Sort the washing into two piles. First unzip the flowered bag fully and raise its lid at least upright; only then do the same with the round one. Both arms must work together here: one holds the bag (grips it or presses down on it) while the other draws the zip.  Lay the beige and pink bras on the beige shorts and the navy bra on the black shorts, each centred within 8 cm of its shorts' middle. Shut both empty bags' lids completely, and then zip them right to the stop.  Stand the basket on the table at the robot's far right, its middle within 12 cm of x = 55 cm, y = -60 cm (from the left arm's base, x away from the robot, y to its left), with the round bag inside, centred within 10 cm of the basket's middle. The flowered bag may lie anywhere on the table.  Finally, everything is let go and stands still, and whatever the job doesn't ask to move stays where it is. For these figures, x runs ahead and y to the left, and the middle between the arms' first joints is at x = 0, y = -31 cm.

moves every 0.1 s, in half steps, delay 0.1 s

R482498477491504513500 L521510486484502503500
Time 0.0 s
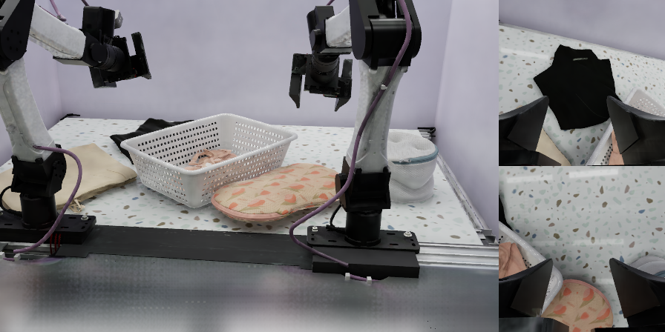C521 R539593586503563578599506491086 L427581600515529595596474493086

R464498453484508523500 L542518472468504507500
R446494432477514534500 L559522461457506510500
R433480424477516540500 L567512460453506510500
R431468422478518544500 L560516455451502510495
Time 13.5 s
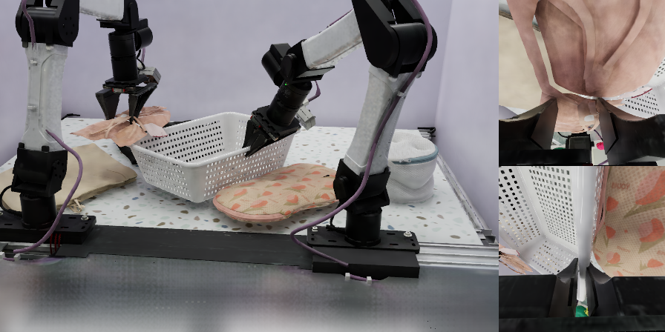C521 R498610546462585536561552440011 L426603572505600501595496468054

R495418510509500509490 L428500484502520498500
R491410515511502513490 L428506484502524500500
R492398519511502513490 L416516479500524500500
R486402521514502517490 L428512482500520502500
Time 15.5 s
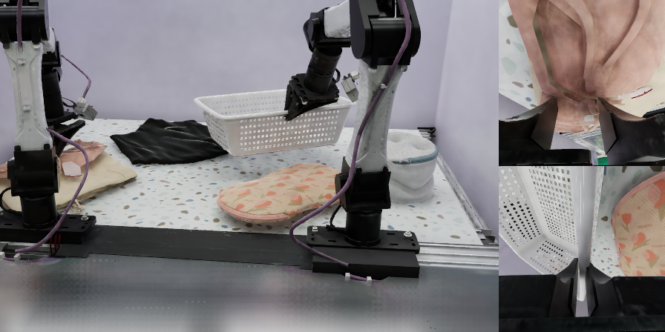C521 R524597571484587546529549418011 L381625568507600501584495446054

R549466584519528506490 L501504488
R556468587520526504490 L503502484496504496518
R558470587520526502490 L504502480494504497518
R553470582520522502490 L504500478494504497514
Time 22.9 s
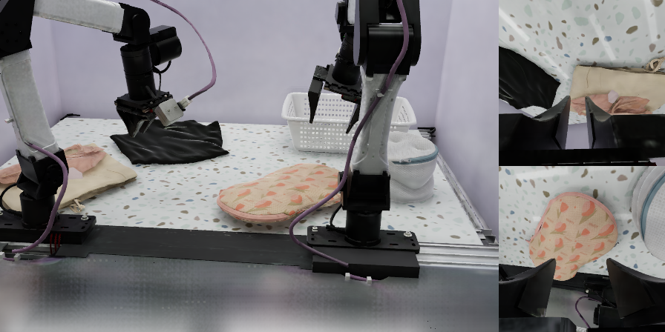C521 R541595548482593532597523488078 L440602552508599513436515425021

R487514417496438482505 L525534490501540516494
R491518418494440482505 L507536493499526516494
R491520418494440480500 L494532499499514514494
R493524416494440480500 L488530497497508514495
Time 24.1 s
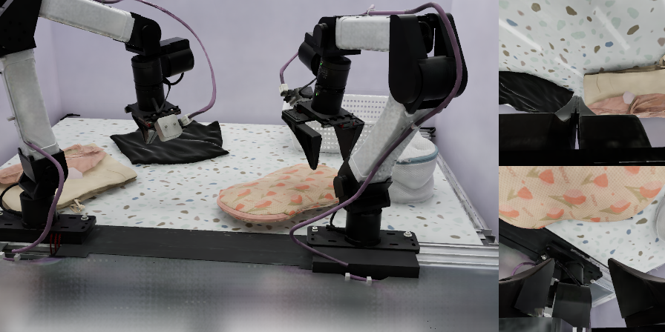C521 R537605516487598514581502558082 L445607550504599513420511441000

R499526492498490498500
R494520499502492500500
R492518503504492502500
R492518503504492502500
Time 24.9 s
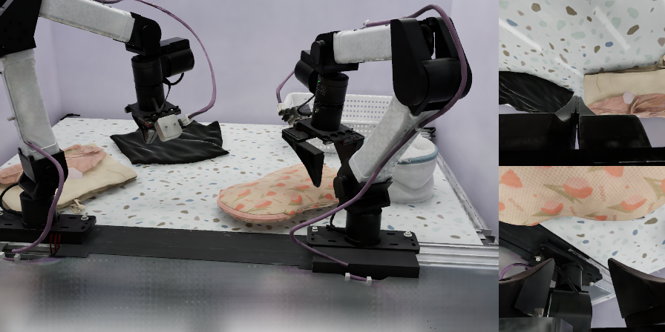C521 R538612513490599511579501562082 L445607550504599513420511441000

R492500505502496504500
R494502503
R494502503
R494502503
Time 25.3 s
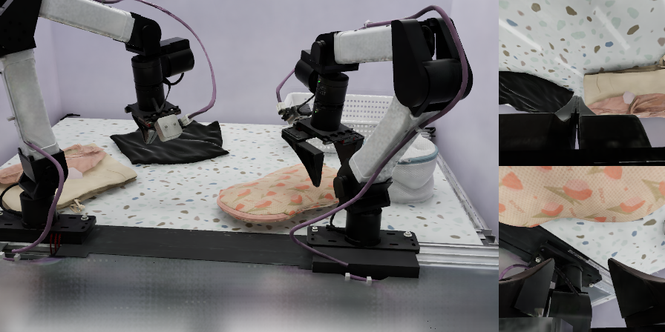C521 R537612514490599512578501562082 L445607550504599513420511441000

R496502500
R496500500
hold
hold
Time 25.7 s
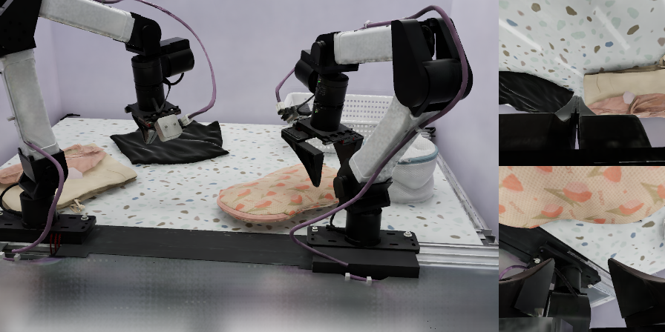C521 R537612514490599513578500563082 L445607550504599513420511441000

R498526500
R500552500
R500572500
R499574506
R492568519506502503500
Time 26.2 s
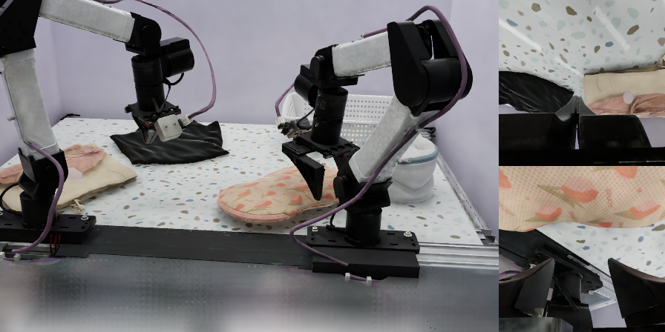C521 R538620512491599509577501564082 L445607550504599513420511441000

R488566523508502503500
R479546536508502505500
R470528547508504503500
R446508553508506505500
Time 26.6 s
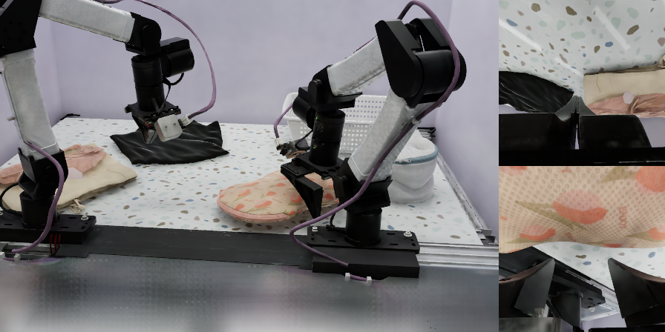C521 R538630513491599509577501564082 L445607550504599513420511441000

R428498552508508505500
R416488553510512505500
R409484560512516505500
R409484558512518505500
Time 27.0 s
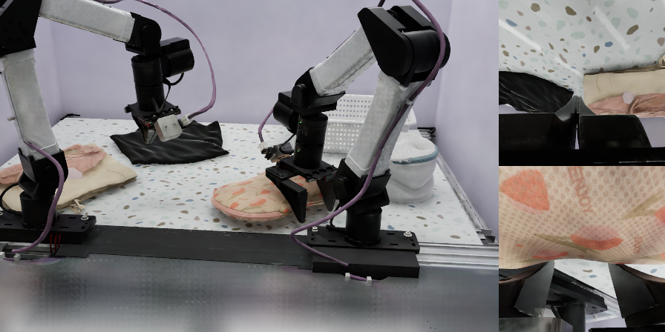C521 R529632516491599507575502566082 L445607550504599513420511441000

R409486556510520505500
R410486554510520505500
R410486554510520505500
R410486552510520505500
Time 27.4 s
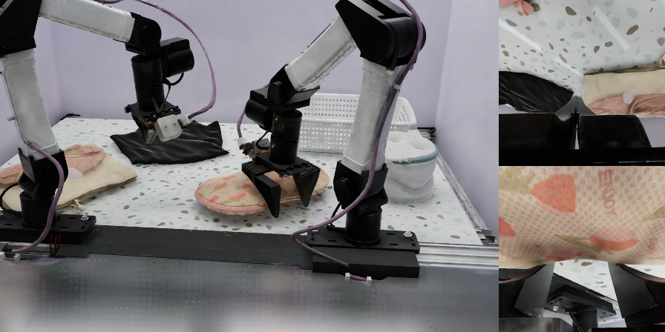C521 R518632521491599507577502563082 L445607550504599513420511441000

R410486550510518505500
R410488550510518505500
R410488550510518503500
R451482532508520503500
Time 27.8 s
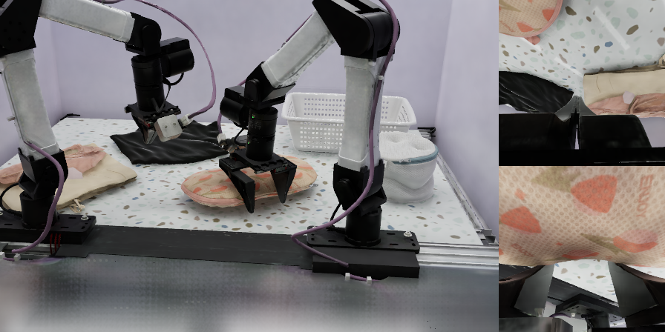C521 R505632526491599508580502560082 L445607550504599513420511441000

R491476515508520503500
R516446505508522501500
R520418504508520501500
R516418505506516499500
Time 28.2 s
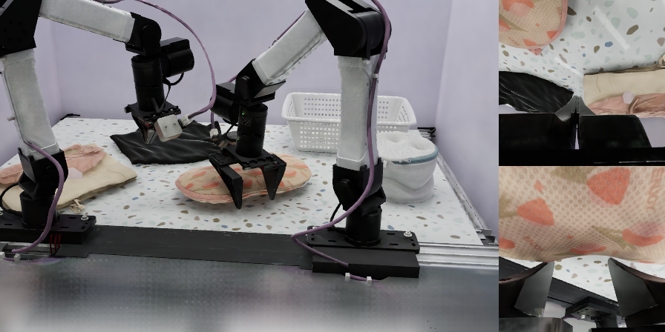C521 R501630527490599511583502556082 L445607550504599513420511441000

R519428512506530497495
R528442520506542495495
R538458523505556494491
R540464527507562493494
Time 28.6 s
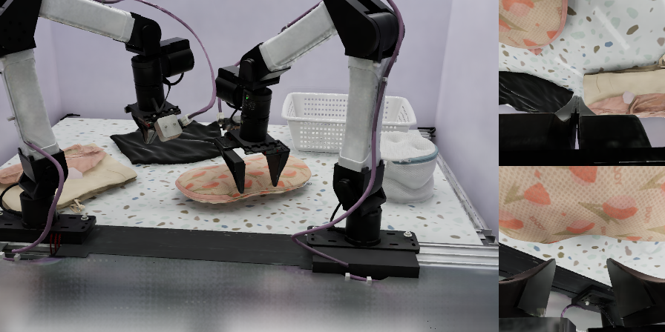C521 R503622527491599512588502547077 L445607550504599513420511441000

R535468529510564495491
R533470529510564497495
R531470531510564497492
R531470533512564499495
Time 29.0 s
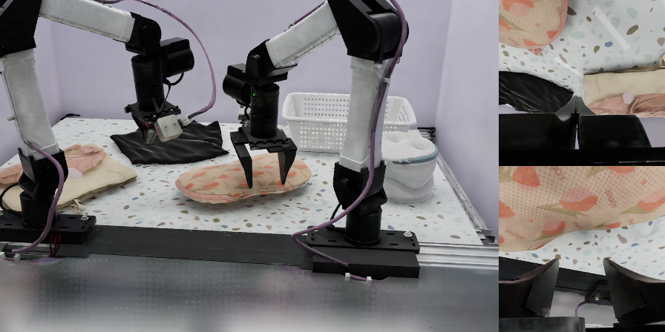C521 R508621530498599514597499522068 L445607550504599513420511441000

R533472533512564497491
R533472533514564497494
R533472531512566497491
R535472531512566495495
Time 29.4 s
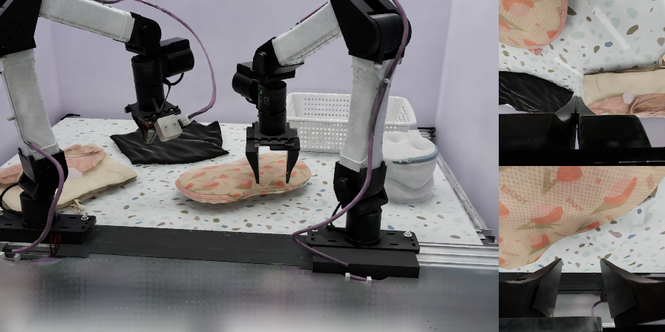C521 R511621532502599515600498499059 L445607550504599513420511441000

R535472531512566495492
R535472533514564495495
R535474533514564495491
R537474533512564495494
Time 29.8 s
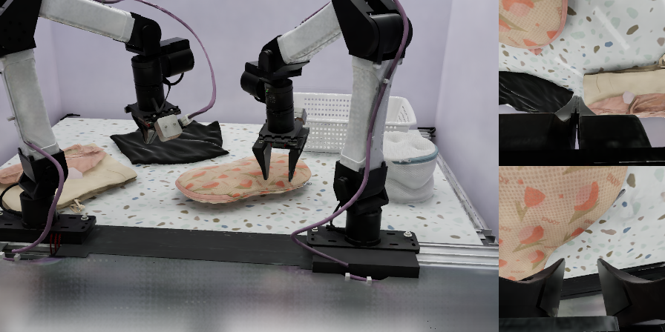C521 R516620535509598515595496468050 L445607550504599513420511441000

R539472533512566495491 L529506491
R539472531511564493495 L557510485
R530476525509550493500 L555510487
R532478523509548493495 L570510492
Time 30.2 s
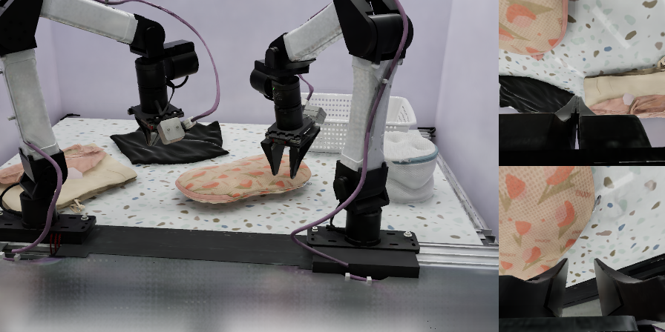C521 R520619538514598515583497444041 L448608547503599512419509443000

R534480523509552493495 L580504497503494494500
R532480521507542491500 L574498502503496492500
R532480523507544491494 L580502499503496492500
R532480521507544491495 L574502500503494494500
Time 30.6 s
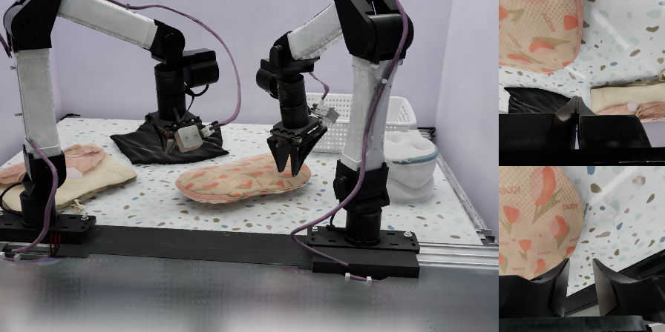C521 R522619540516598514571498430036 L456610544501599511418508443000

R532482521505542492500 L574500500503494494500
R532486517503540490500 L572502496503496494500
R527488516503536490500 L558502501503494494500
R525488514503532490500 L554500501503494494500
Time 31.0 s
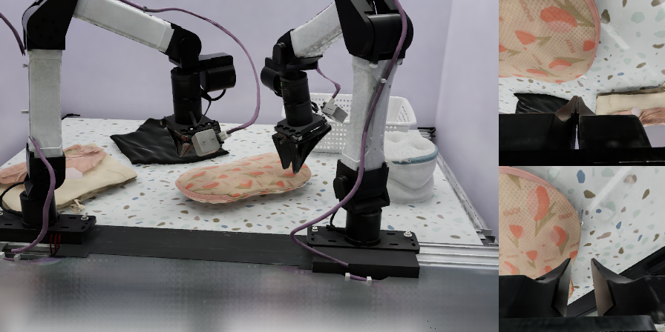C521 R524618542519597512559499419032 L464612542501599511418508443000

R525488512503528492500 L551500504503496494500
R525486512503526492500 L547500504503496494500
R523486512503522492500 L541498506503498494500
R523486510503520490500 L539498507503498494500
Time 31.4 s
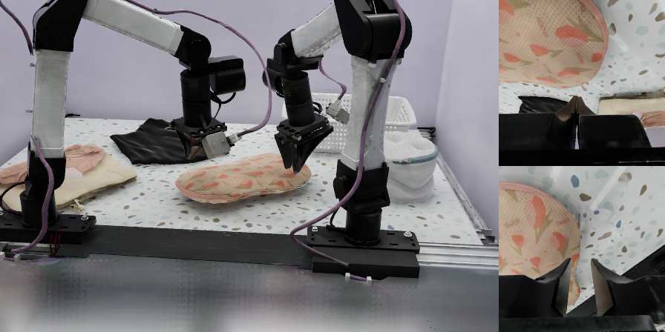C521 R525618543520597511550499414032 L469612541501599512419508442000

R523490510503532490495 L533496509503498494500
R523492510503544490495 L529496510501498494500
R523496510503556490500 L525496510501498494500
R523498508505560490500 L523496510501498494500
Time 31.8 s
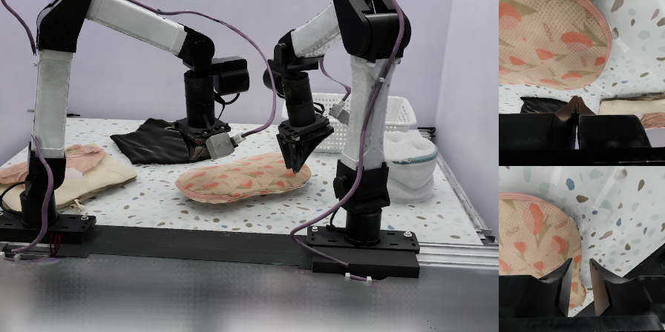C521 R526619543522597508540499408028 L470612540502599512419508441000

R521494508505548490500 L521498510501498494500
R521490506503534490500 L521498510501498494500
R520490504501520490500 L519498510
R520488504501514490500 L515498509
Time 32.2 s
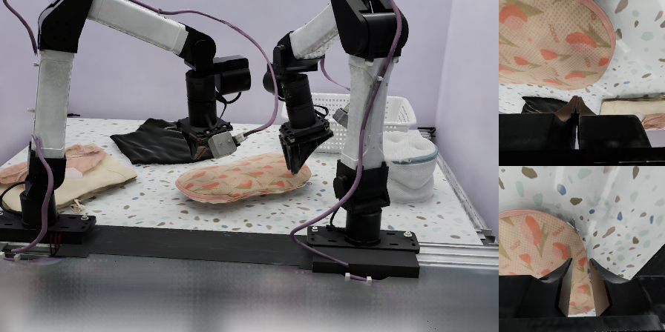C521 R526620543523597505522500403028 L472612541503599512420509441000

R520488504501510490500 L506498505
R520488504501508490500
R518490504501506490500
R514494503499504492500
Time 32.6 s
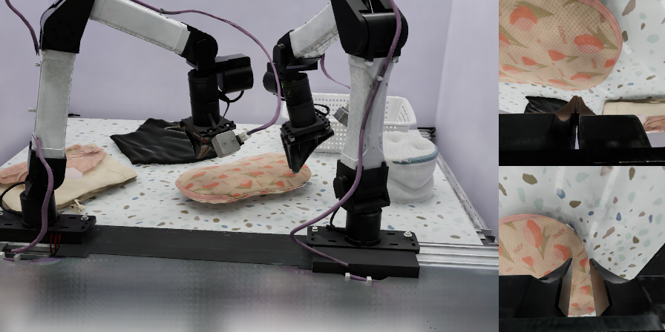C521 R527619544526597505519500402028 L473612542504599513420511441000

R510498499
R504500498
hold
hold
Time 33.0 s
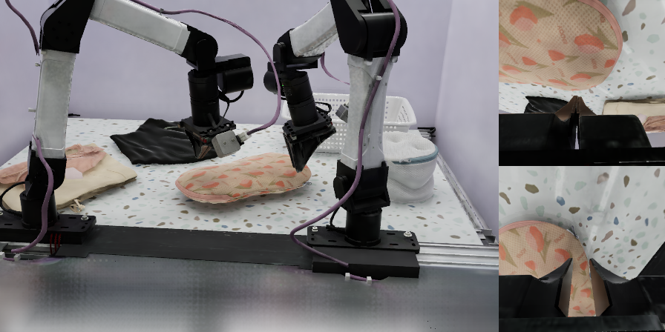C521 R529618544529596504517499401028 L474612542504599513420511441000

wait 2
R517502511500502502500
R538506519500506502500
R552516524500508502500
R550522524
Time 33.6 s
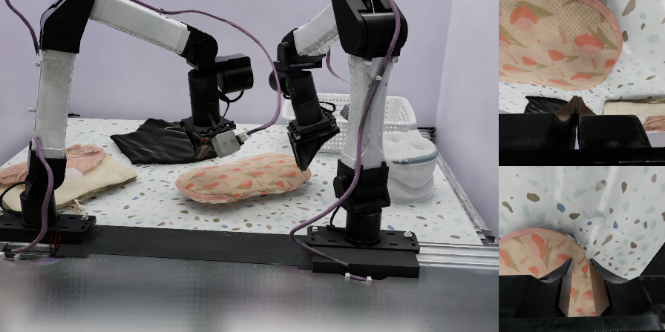C521 R533618545529596503513499401028 L474612542504599513420511441000

R532524517502498502500
R514534505
R504540498498494500500
R502544496498494500500
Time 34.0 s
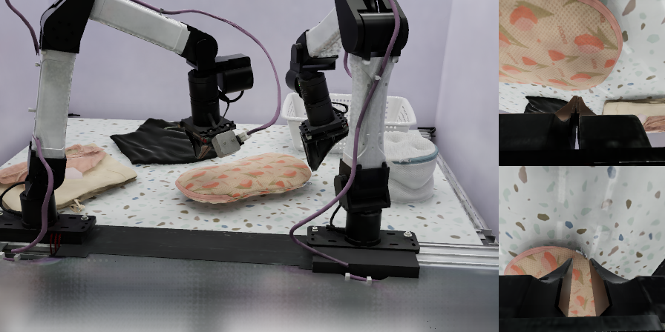C521 R538620548528596503509500400028 L474612542504599513420511441000

R500540496
R500534498
R498530500
R498530500
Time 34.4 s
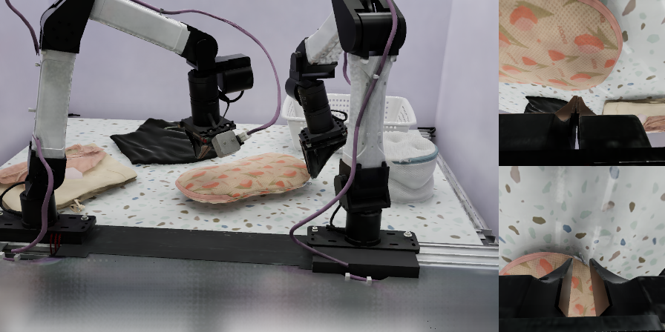C521 R538624548528596502510499401028 L474612542504599513420511441000

R498532498
R498528496
R498522496
R499518494
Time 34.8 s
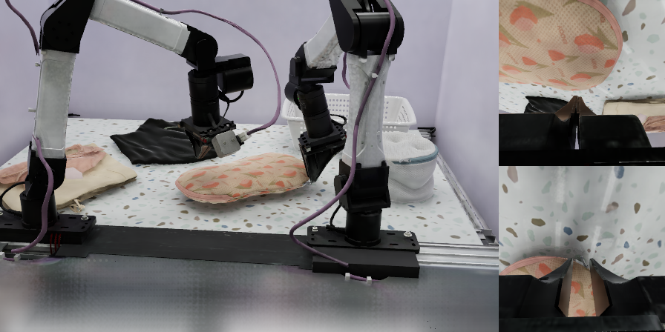C521 R538627549528596503510500401028 L474612542504599513420511441000

R499514494
R501514492
R501514492
R501512492
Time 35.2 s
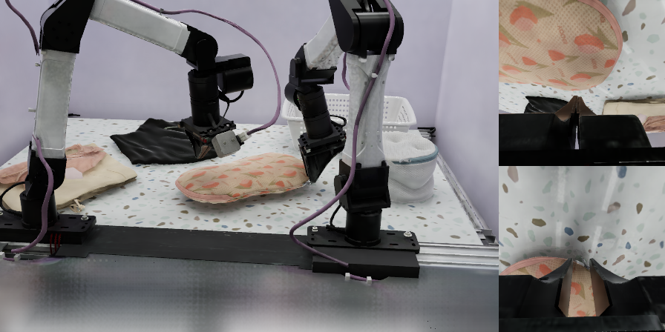C521 R538627549528596503510500401028 L474612542504599513420511441000

R500508496
hold
hold
hold
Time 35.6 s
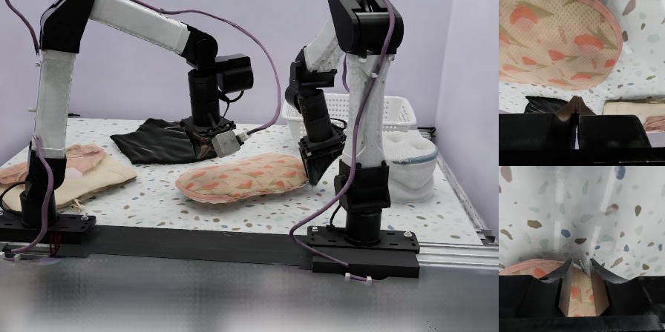C521 R538629548528596503512499401028 L474612542504599513420511441000

hold
hold
R500500498500500500472
R500500498500500500472
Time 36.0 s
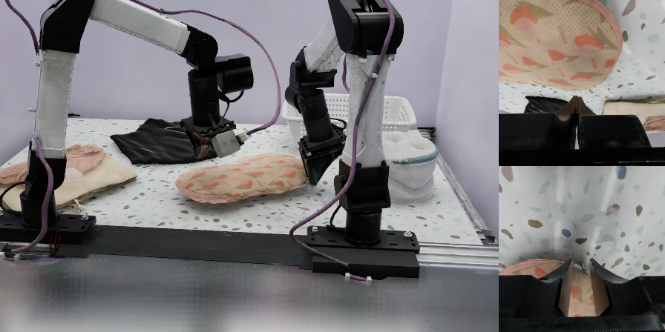C521 R538629548528596503512499401022 L474612542504599513420511441000

R500500500500500500483
R500500500500500500488
R500500500500500500488
R500500500500500500488
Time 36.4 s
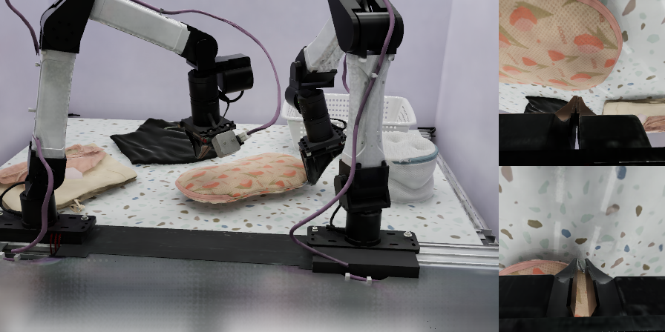C521 R538629548528596503512499401013 L474612542504599513420511441000

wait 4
R485496493500498500490
R475494488
R467494485500496500490
R471494486
R475494486
R481496486500500502490
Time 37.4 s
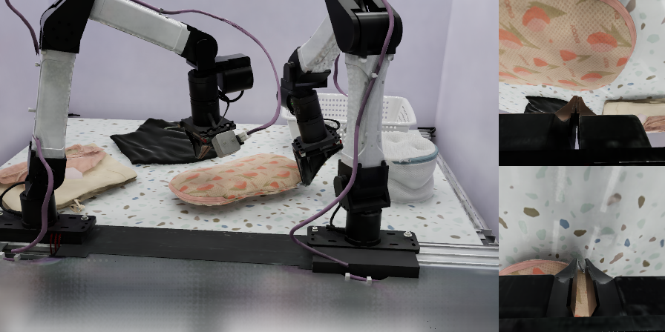C521 R534629547529596504515500401013 L474612542504599513420511441000

R479496486
R479496486
R477498484498500502490
R476498482
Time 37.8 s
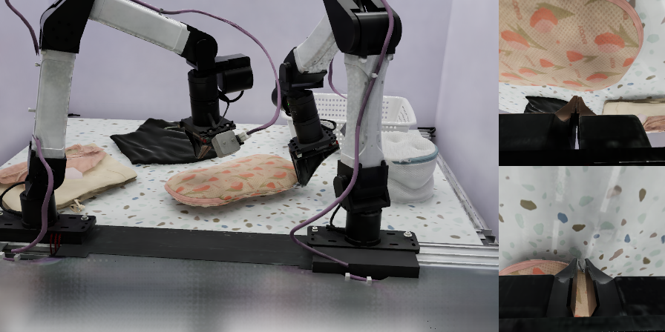C521 R532629546529596505516500401013 L473612541504599513420511441000

R479498484
R485498485
R489498489
R491498489
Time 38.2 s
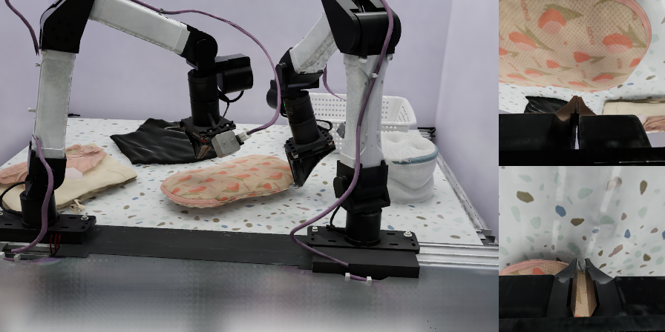C521 R530629545529596505517500401013 L473612541504599513420511441000

R491498489
R491498489
R491498491
R493498493
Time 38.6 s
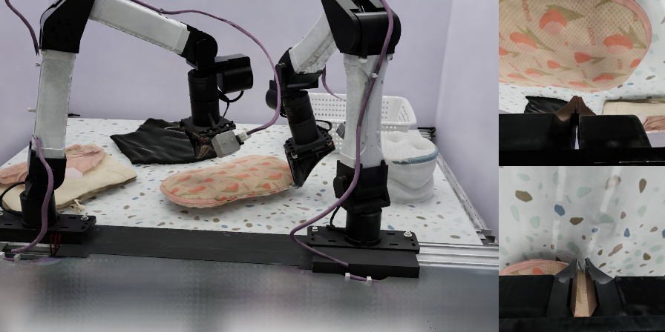C521 R530629545529596505516500401013 L473612541504599513420511441000

R495498492
R495498494
R498498496
R498498496
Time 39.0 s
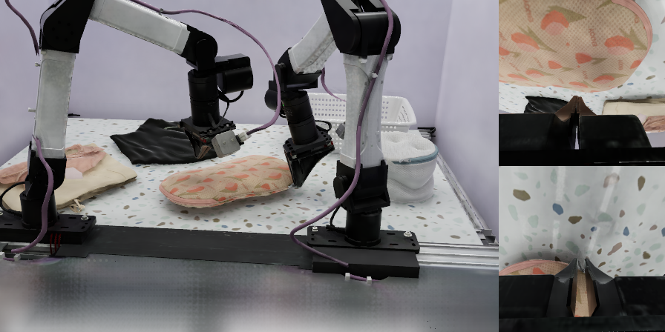C521 R530629545529596505515500401013 L473612541504599513420511441000

R500498496
hold
hold
hold
hold
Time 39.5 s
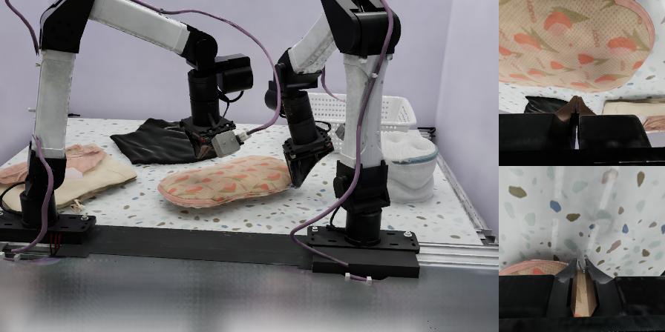C521 R529629544528596503515499401013 L473612541504599513420511441000

R504498502
R504498502
hold
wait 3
R502498504
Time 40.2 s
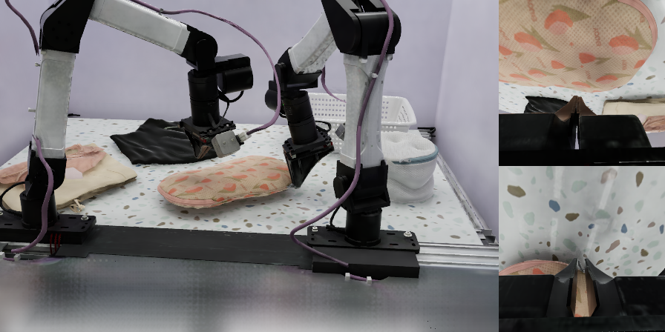C521 R529629544527596503515499401013 L473612541504599513420511441000

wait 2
L502518498
L502532496
L501540494
L510538499
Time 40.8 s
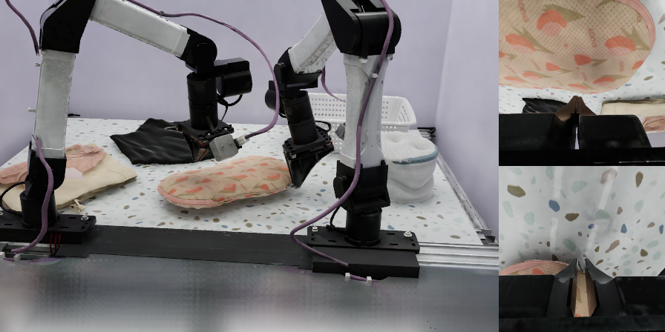C521 R529628544527596503516499401013 L472614541502599512420509441000

L516534503
L518530504504500496500
L516526503
L514526501500500498500
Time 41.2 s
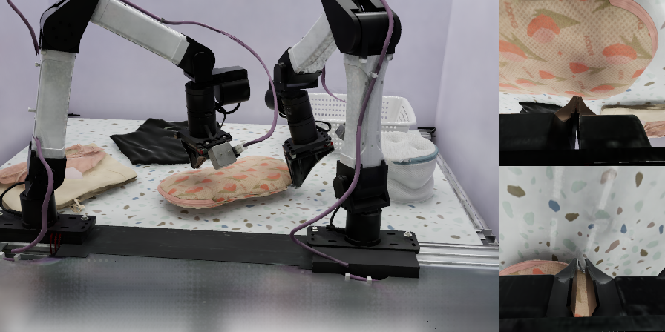C521 R529628544527596503516499401013 L471618541503599512420510441000

L510528497
L507532493496500502500
L505534492496500504500
L508528495
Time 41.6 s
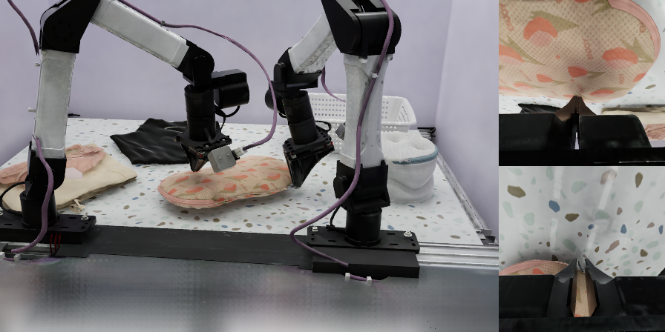C521 R529628544528596503516499401013 L471620540503599512420510441000

L508524495
L510518495
L510518495
L510516495
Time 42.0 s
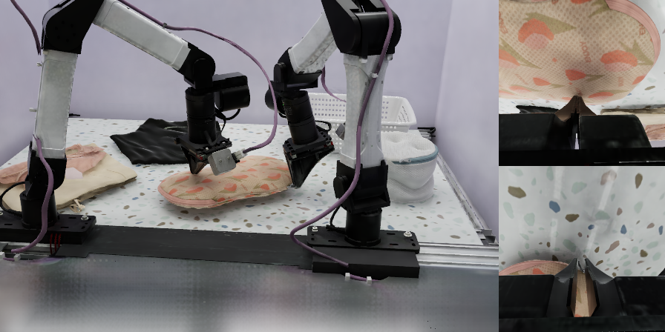C521 R529628544528596503516499401013 L471621540502599512420509441000

L510516495
L508516495
L508514495
L508514497
L508514497
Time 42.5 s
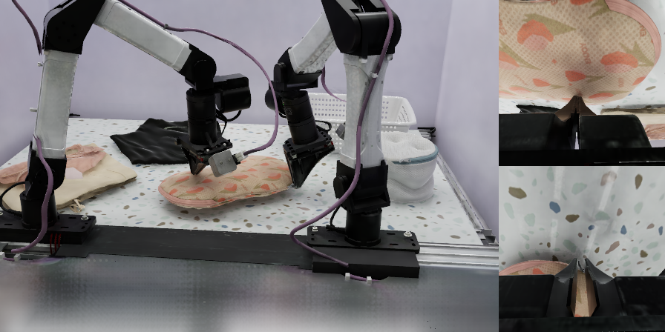C521 R529628544528596503516499401013 L471621540502599513420509441000

L508514495
L508514497
L508512497
L508512497
L508514497
L508512497
L508512497
R498500502502498500509 L503516494494500501500
L497518490492500503500
R508500517502486500500 L493520489492500505500
R517500531502476500500 L487524485491500507500
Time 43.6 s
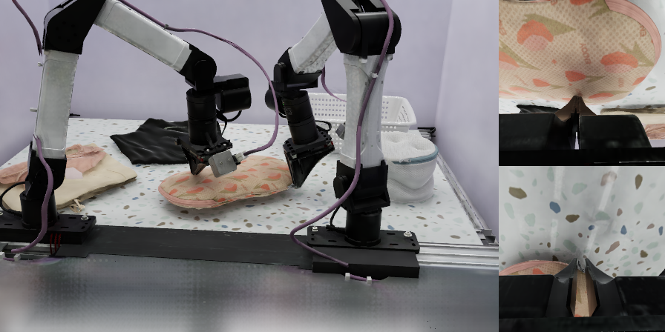C521 R529628544528596503516499401013 L471621540501599513420509441000

R518500549502464500500 L487524485491500507500
R517502561502456500500 L487524485491500507500
R510506563500454500500 L487522485491500507500
R501516560496452498500 L487522485491500507500
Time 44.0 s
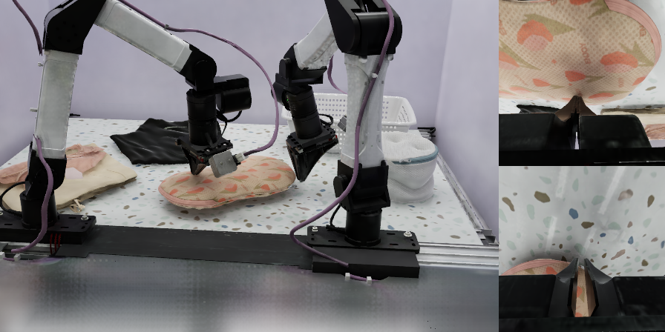C521 R531627549527596508527501404012 L471621540501599514420509441000

R495518557494456499500 L487522485491500507500
R491516559496460498500 L487522485491500507500
R487514559498466500500 L487522485491500507500
R485514560498468500500 L487522485491500507500
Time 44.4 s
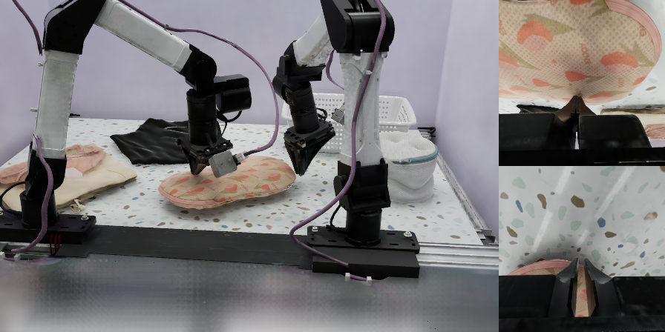C521 R531626558526596513545500411012 L471621540501599514420509441000

R483516558496470500500 L487522485491500507500
R481516556496470500500 L487522485491500507500
R476516552496470500500 L487522485491500507500
R474518550496470502500 L487522485491500507500
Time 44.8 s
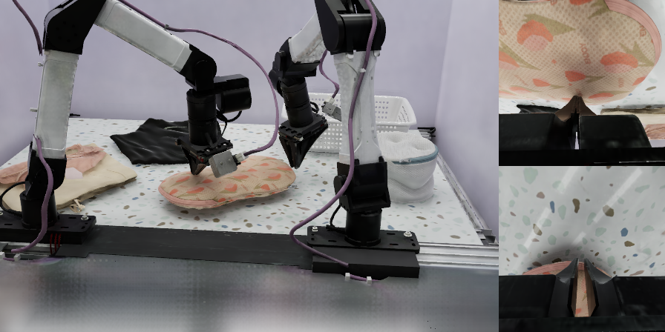C521 R529626567524596517557500418012 L471621540501599514420509441000

R468518549496468502500 L487522485491500507500
R464520545494464503500 L487522485491500507500
R457520542494462503500 L487522485491500507500
R453520538494460503500 L487522485491500507500
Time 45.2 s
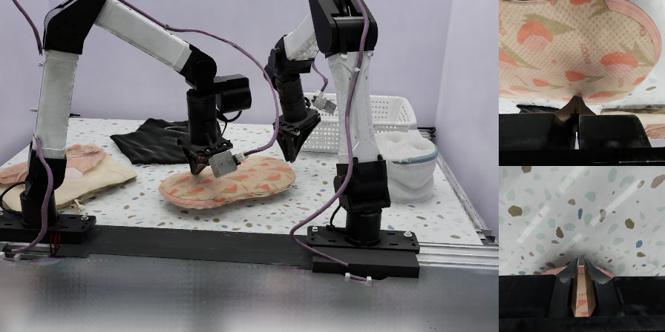C521 R526625575523595521567500426012 L471621540501599514420509441000

R445520533492458505500 L487522485491500507500
R440522529492456505500 L487522485491500507500
R438524525492456505500 L487522485491500507500
R437524520490456503500 L487522485491500507500
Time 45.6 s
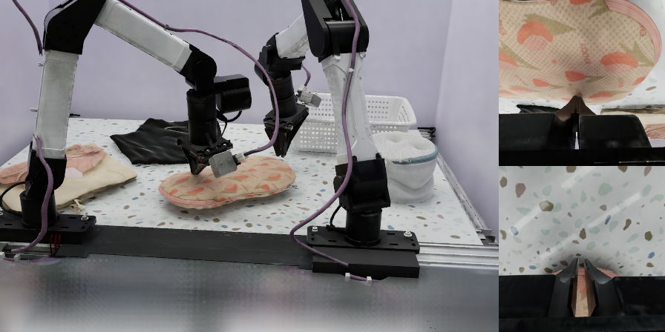C521 R519624583519595526580500440012 L471621540501599514420509441000

R435524516490452503500 L487522485491500507500
R433524514490448503500 L487522485491500507500
R432526506490444503500 L487522485491500507500
R430526502488442503500 L487522485491500507500
